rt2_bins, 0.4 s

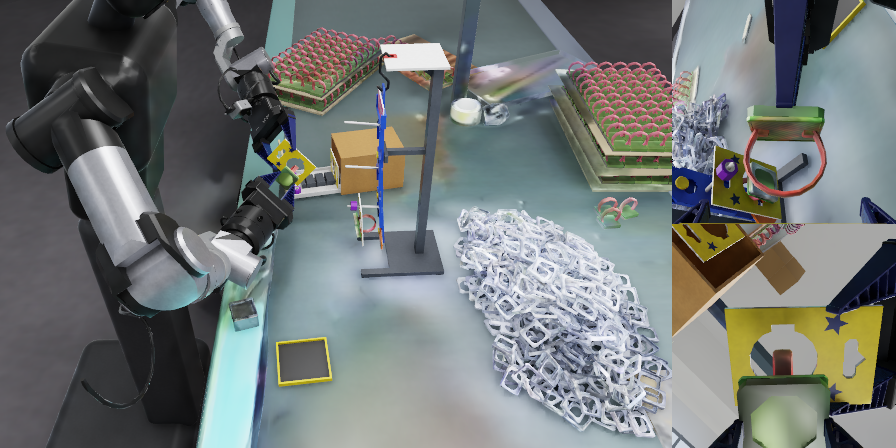R 287 64 198, 31 94 -10, -71 30 63, 40. L 281 140 215, 30 -88 -36, -64 9 -77, 73. Camera 384 -1032 962, 1 78 -63, 100 -2 -1

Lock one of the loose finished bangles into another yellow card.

0 128 128 128 128 128 128 186 127 126 129 129 127 123 101
